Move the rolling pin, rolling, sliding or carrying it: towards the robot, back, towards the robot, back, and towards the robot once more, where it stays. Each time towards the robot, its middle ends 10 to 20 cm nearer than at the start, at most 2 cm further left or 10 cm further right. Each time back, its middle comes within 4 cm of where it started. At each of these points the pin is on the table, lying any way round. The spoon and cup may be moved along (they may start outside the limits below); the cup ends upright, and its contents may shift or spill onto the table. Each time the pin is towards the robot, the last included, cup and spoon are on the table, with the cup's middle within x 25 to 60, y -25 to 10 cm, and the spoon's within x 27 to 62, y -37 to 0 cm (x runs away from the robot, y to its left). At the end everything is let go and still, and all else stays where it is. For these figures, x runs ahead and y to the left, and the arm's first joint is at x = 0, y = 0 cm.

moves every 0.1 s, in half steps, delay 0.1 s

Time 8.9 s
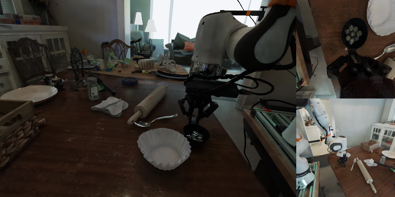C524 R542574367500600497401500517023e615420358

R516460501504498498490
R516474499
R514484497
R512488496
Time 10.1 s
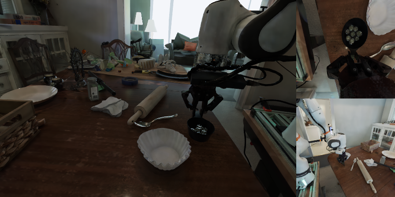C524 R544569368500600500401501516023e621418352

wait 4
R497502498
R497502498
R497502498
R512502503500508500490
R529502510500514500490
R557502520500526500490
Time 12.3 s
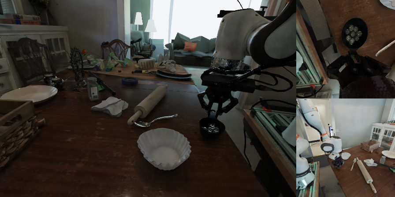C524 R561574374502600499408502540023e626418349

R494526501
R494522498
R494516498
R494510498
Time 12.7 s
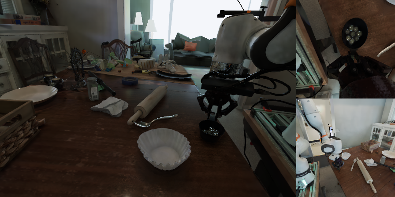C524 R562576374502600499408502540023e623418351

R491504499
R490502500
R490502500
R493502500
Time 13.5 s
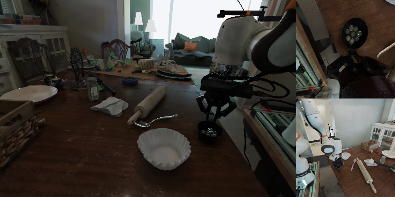C524 R560577374501600500409501540023e622418352

hold
R500500500500500500525
R500500500500500500525
R500498500500500500525
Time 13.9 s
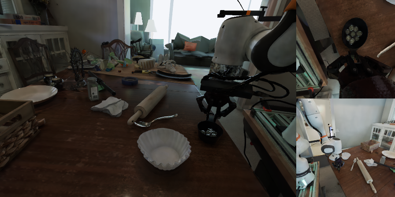C524 R560577374501600500409501541030e622418352

R500496500500500500518
R500478500500500500509
R500462500
R494428501500502500500
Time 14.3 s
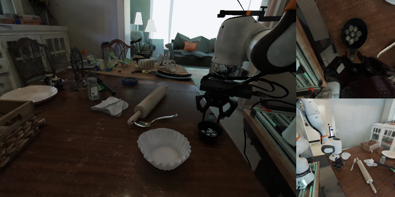C524 R560577374500600499409501542048e624418351

R492398502500502500500
R466396503502508501500
R443404505502516501500
R431424501502522501500
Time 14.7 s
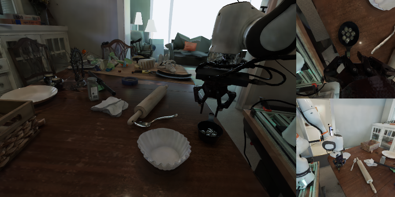C524 R556567375501600500411501545048e629417346

R421450499498526499495
R416472503499528497495
R412488505498530496500
R428498502495524497500
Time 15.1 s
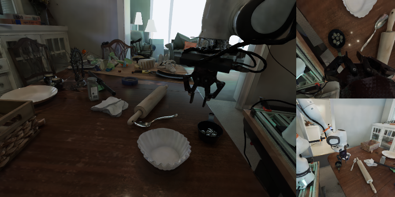C524 R543559377498600502419497558043e628418346

R425504500493526495500
R421504502493528495500
R410500501495530494500
R426500498495524494500
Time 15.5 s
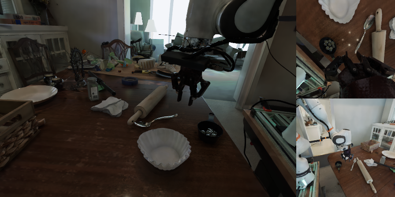C524 R531560378498600502428497569043e620419354

R423508498495524494495
R424516501496524495495
R424522501496524495500
R438520501496520495500
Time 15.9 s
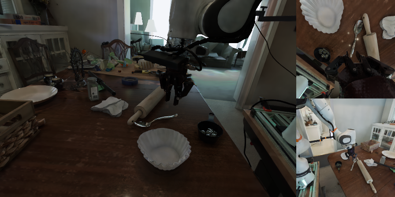C524 R520561379498600501437498578038e612422363

R454528500496514495500
R469532496497510493500
R478532493499506494500
R483528493501504496500
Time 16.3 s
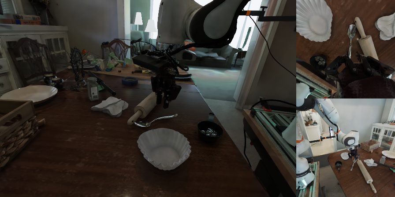C524 R514566380498600499443500582038e605426371

R486522493
R487514494
R490510493
R492510494
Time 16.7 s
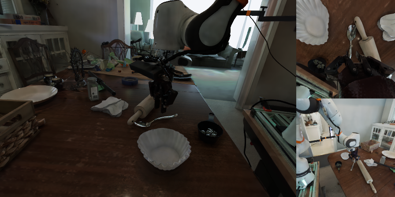C524 R512570380500600498445501583038e602428373

R495512497
R496512495
R496508495
R496502495
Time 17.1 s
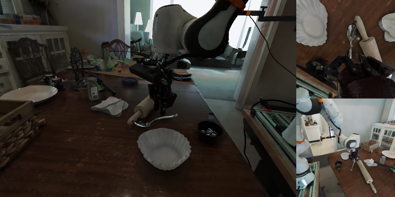C524 R512572380500600498445501583038e600429374

R496496495
R496492495
R496492495
R498492496
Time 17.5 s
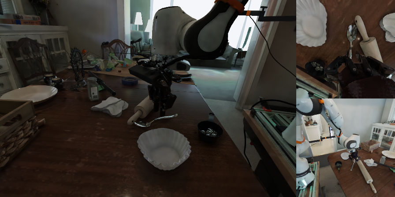C524 R512573380500600499444501583038e599430375

R499492497
R502494501
R505494503
R505494503
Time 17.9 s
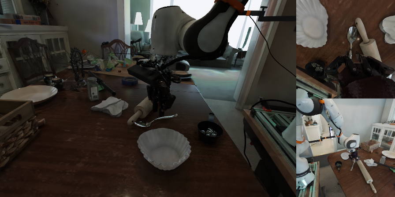C524 R511573379499600499444500583038e599430374

R506494502
R507494500
R508496498
R508500498
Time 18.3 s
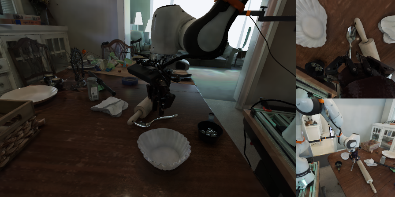C524 R511572380499600500444500583038e599429374

R509500497
R507502497
R504500498
hold
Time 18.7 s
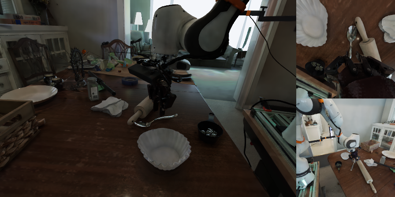C524 R512572380499600500444500583038e600429373

hold
hold
hold
R499510497498500499494
R498520496498500499494
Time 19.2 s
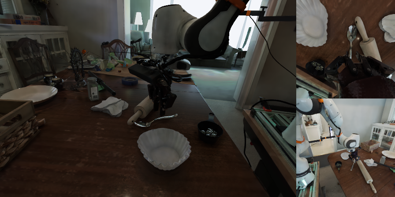C524 R512572380500600500444500583037e600429373

R496538495498500499495
R496554495
R492558497
R488558499
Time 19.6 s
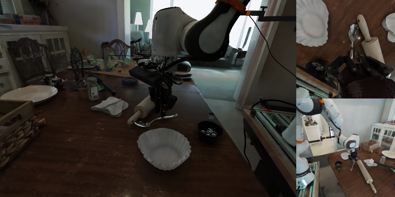C524 R513575379502600500444501583031e599430373

R483546500499500504490
R479532503499500504490e471520507
R479522503499500504491e478516504
R480518501
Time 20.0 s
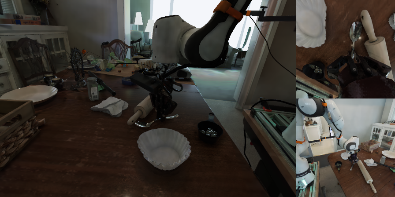C524 R514579379502600500444501583021e596432374

R478516500
R480516501
R483514500
R487514501
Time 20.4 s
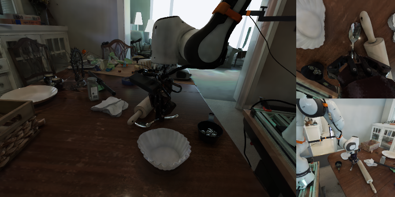C524 R513580379501600499444501583021e595432374

R493510500
R496504499
R500500500502498501479
R500498500502498501479
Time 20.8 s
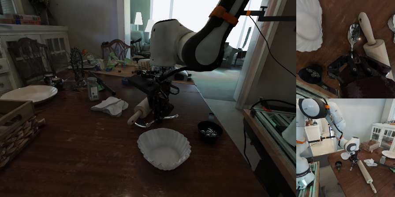C524 R511581379500600498445501583019e593434375

R502498501503498499481
R503498502501498498490
R503498502501498498490
R503498502501500498490
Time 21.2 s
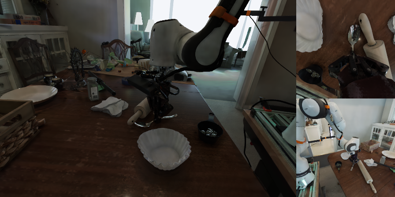C524 R511581379500600499444501583010e593434375

R503498502
R503498502
R503498502
R503498502
R507496500
R511496498
R515494496
R520494492
R523490491
R526488491
R524474490e525476471
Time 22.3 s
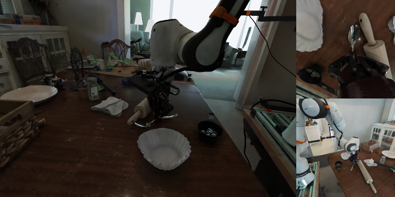C524 R512581379500600499444501583010e594433375

R521460490e531470465
R517450492
R515442493
R515454496
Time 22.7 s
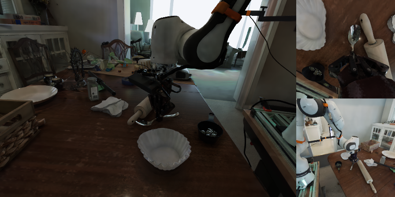C524 R512578378501600499445501583010e595431372

R515468496
R517480492
R516488491
R514490490
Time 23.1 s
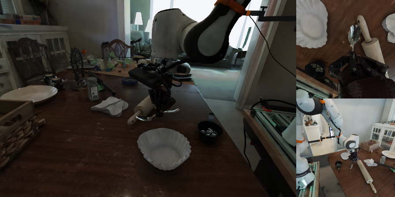C524 R513575379501600500445500583010e598430371

R514490490
R510490492
R507490493
R505492496
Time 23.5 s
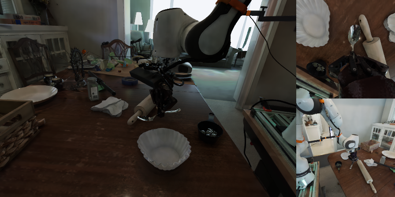C524 R514574378501600499444501583010e599429370

R501496498
hold
hold
R497504501
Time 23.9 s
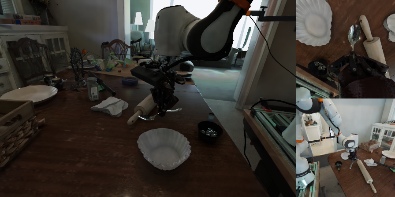C524 R514573377501600499444501583010e600428369

R497504501
R497504501
R497504501
R497504501
R497504501
R497504501
R518504510499492502490
R536504518499486502490
R562504530499478502490
R578498539501472503490
R588490541501468506490
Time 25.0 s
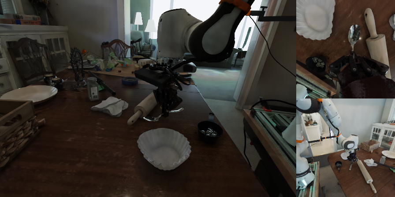C524 R521575381503600498437503577009e602427370

R593486542501468506490
R595484541503466507490
R597484542504466505490
R570484529505474506490
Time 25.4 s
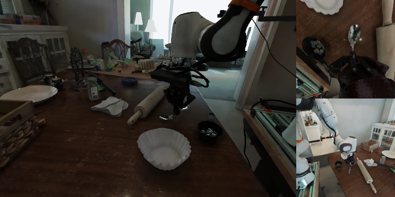C524 R534575387503600497425504566009e608424369

R570484529505474506490
R572486530504472505490
R580486535504470505490
R562488530504478505490
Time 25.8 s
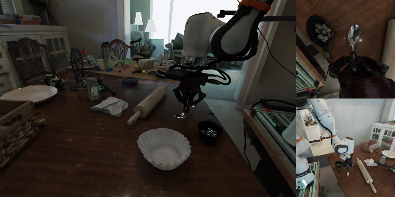C524 R544575391503600497417504555009e613422366

R557490530505480506490
R551492525505482506490
R546494524505482506490
R534504521504488505490
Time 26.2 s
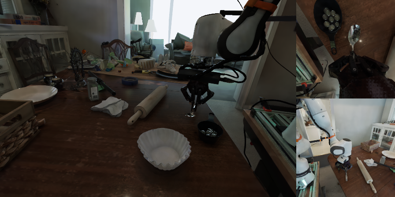C524 R552575394503600497412504547009e616420364

R520512516504492505490
R509516511504496505490
R503520509504498505490
R500520510
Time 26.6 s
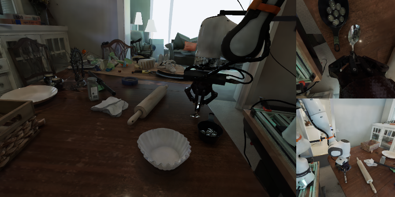C524 R554576395502600498410503544009e617420364

R499522509
R497524508
R495526507
R494522505
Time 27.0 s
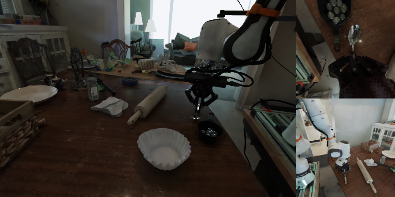C524 R555579395502600498410503543009e616421367

R492516504
R491510503
R491506503
R489504505
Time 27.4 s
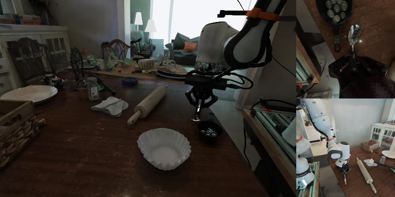C524 R556580395502600498410503543009e614422369

R489504505
R491504503
R494504501
R496504499
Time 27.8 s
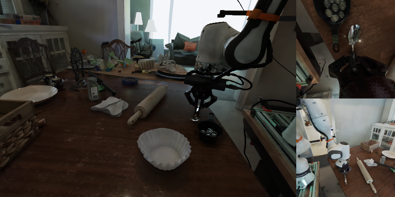C524 R555581396501600499410501544009e614422369

hold
hold
hold
hold
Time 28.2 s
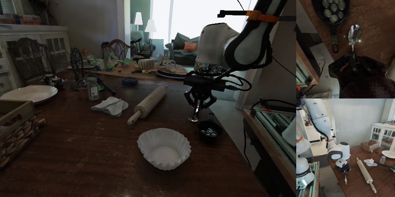C524 R554581396500600499410501544009e614422370

hold
hold
R502498501500500500522
R502496501500500500522
R502496501500500500522
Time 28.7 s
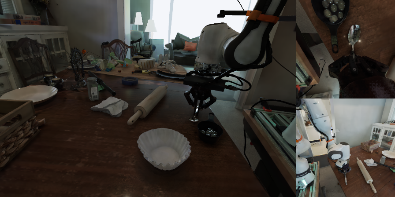C524 R554581396500600499410501544017e614422370

R502494501500500500514
R503480499501500498505
R503464499
R502432504
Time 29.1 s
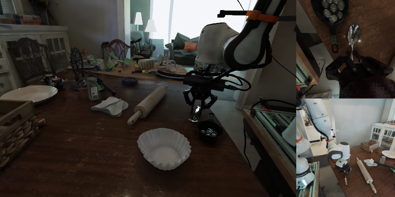C524 R553580396500600499411500545032e615421368

R503402507
R492388540
R481384570501494498500
R476412585501494498505
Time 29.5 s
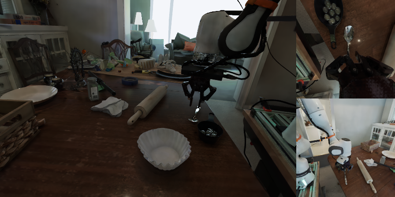C524 R551570399500600499411500545032e619419362

R476444592498496499505
R474474591
R485494565495496497500
R479504566495496494500
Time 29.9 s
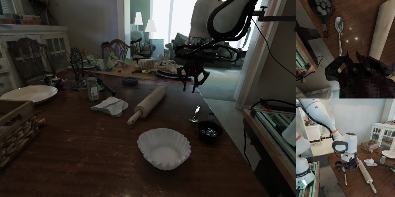C524 R546560412498600502411498545037e622419361

R474508570495494494500
R466508581495494497500
R473508564495496497500
R474508567493496495508
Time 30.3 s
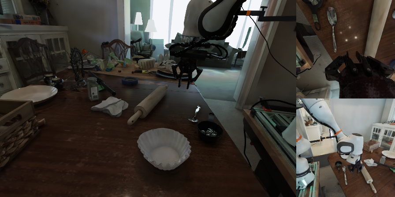C524 R541560424499600502410498544037e618421369

R471506570493496495508
R465504583495494497507
R473504564495494497500
R473506568495494497505
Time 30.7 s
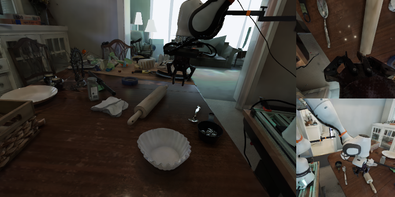C524 R538560433499600502410498544045e615423375

R470506572495494497505
R465502583495494497500
R473502564495496497500
R472506566495496497500
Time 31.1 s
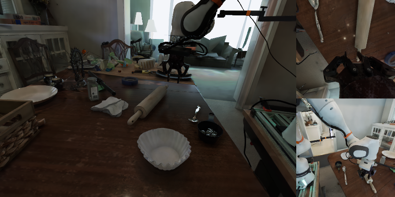C524 R533561445499600502410499544050e611427383

R473508561495494497500
R472506558495494497500
R477506552494494498500
R483514539494496498500
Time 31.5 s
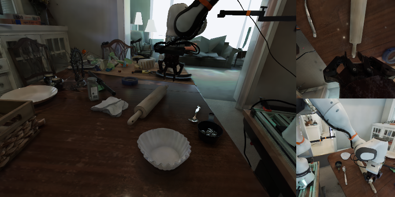C524 R529562452500600502410499544050e608431388

R488520528494496498500
R492522519495494497500
R494522513497494498500
R496516509497494498500
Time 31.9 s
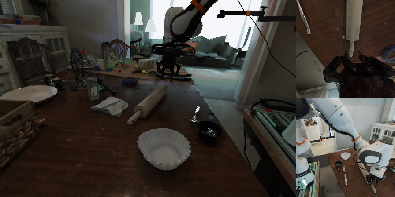C524 R527565457500600501410500544050e605434392

R498514506
R499514504
R498514503
R498510503
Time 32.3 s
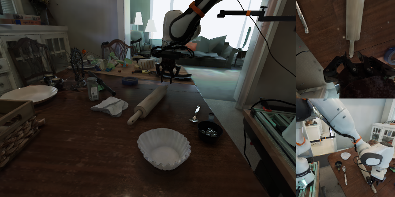C524 R527568457501600500410501543050e604436394

R496506502
R496502502
R496498502
R496496502
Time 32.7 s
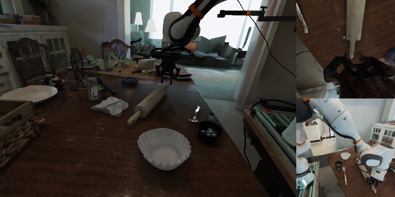C524 R527569457501600500410501543050e604437395

R496496502
R496498502
hold
hold
hold
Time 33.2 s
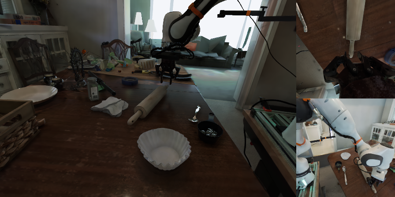C524 R527569458501600500409501541050e604437395

hold
hold
R499510497
R498522496
R496536495
